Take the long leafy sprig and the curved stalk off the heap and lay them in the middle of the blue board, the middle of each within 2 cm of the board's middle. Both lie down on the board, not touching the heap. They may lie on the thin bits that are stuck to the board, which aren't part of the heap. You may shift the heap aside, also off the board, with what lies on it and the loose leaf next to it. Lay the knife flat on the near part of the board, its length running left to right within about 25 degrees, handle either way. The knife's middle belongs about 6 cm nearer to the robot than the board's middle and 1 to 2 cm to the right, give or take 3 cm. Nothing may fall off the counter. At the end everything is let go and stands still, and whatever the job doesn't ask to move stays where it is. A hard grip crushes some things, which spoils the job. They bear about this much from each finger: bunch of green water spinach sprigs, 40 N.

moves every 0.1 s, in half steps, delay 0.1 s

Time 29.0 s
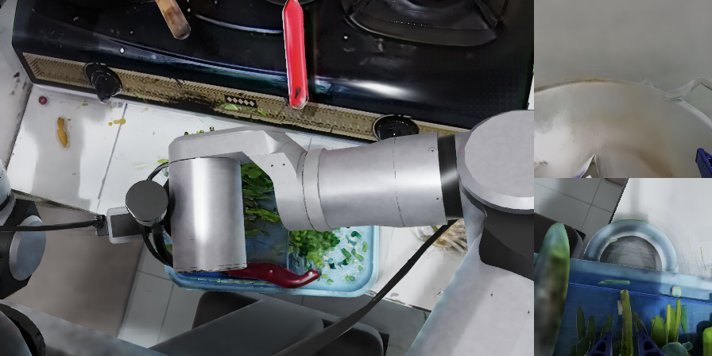C576 R432685263457590499486495599018e522602259 L419621362537528589592500462104e379643254

hold
R510456499501502497500
R522412495500502494500
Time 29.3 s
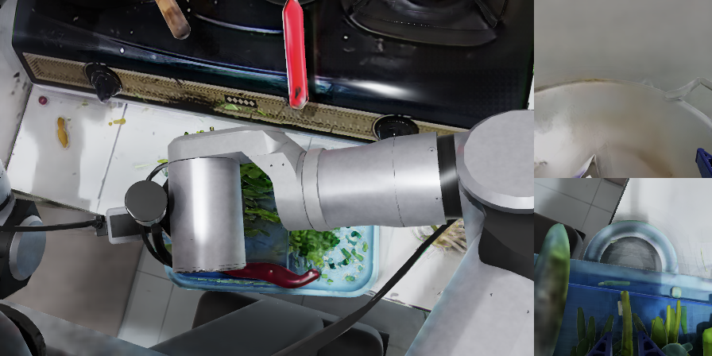C576 R432683262457590499486495599018e522600259 L419621362537528589592500462104e379643254

R549406495502504487500
R575422492502508480500
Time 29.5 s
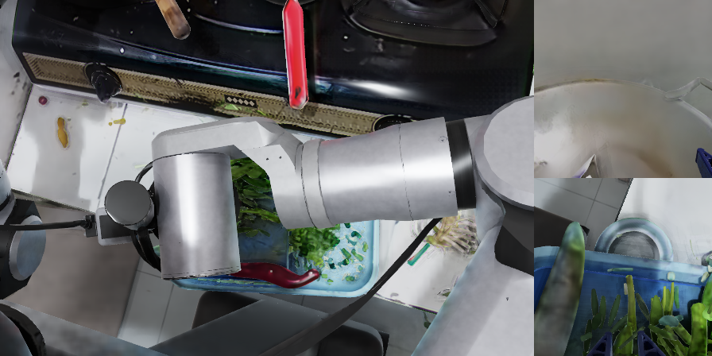C576 R436674261461592499488496599018e524594260 L419621362537528589592500462104e379643254

R586428486501508477500
R584426489501508477500
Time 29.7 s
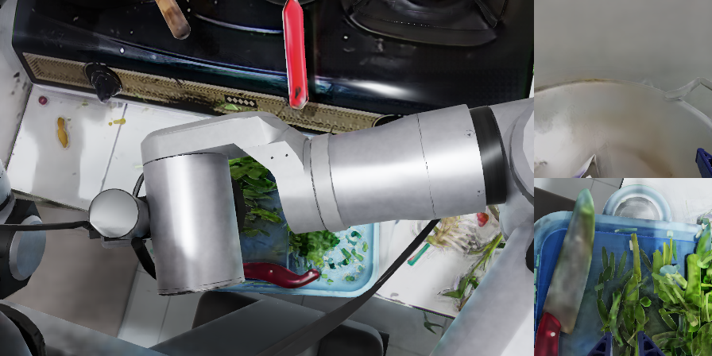C576 R445666260468595500491497600018e527587260 L419621362537528589592500462104e379643254

R547456496500504487500e517472493
R509486503e505502496
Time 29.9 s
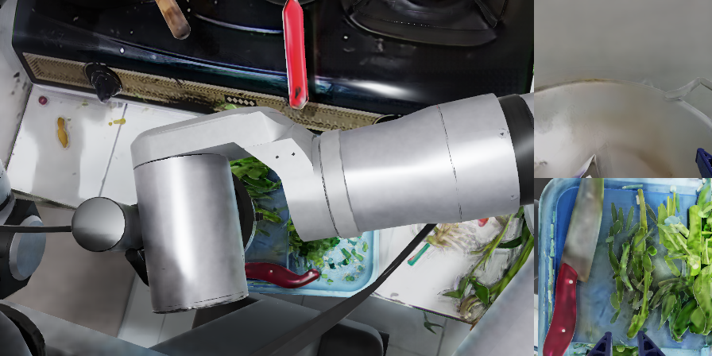C576 R452660259476597501493498600018e529581260 L419621362537528589592500462104e379643254

hold
hold
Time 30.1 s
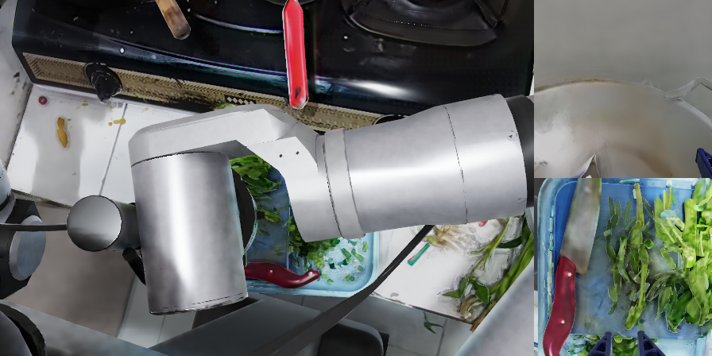C576 R453659259476597501494498600018e530581259 L419621362537528589592500462104e379643254

hold
hold
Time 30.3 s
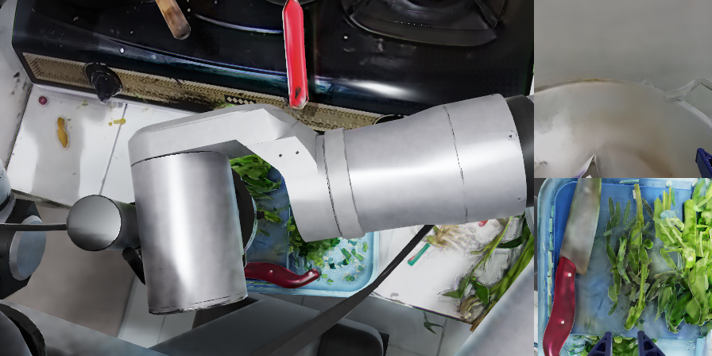C576 R453659259476597501494498600018e530581259 L419621362537528589592500462104e379643254

hold
hold
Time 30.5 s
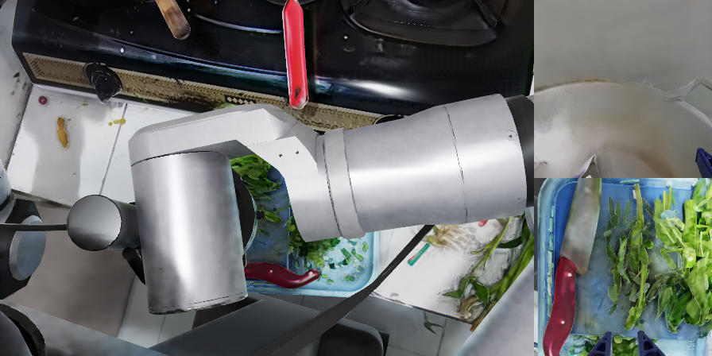C576 R453659259476597501494498600018e530581259 L419621362537528589592500462104e379643254

hold
hold
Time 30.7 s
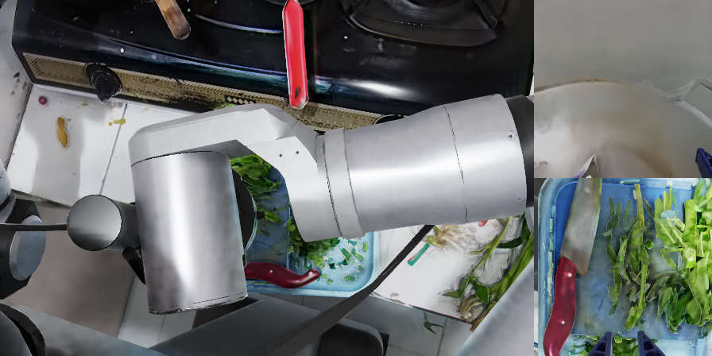C576 R453659259476597500493498600018e530581259 L419621362537528589592500462104e379643254

hold
hold
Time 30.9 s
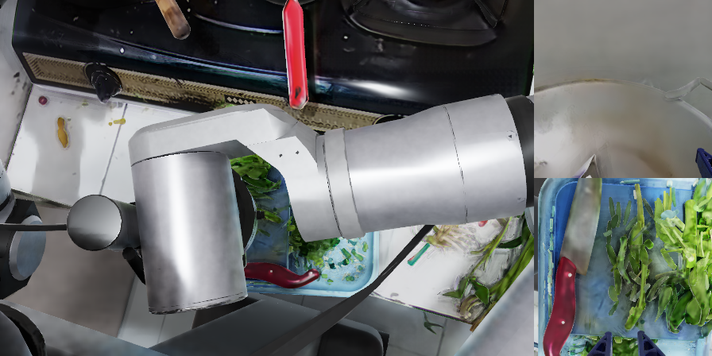C576 R453659259476597500493498600018e530581259 L419621362537528589592500462104e379643254

hold
hold
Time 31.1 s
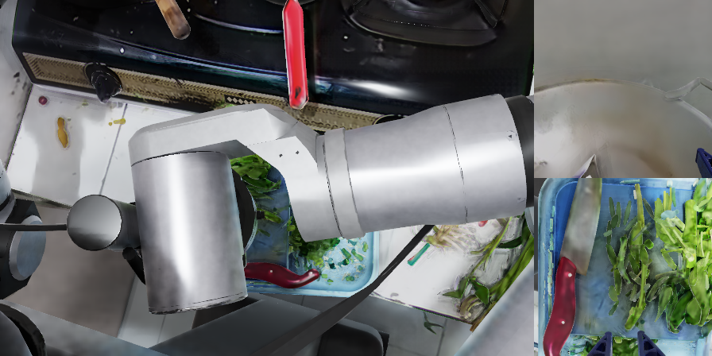C576 R453659259476597500493498600018e530581259 L419621362537528589592500462104e379643254

hold
hold
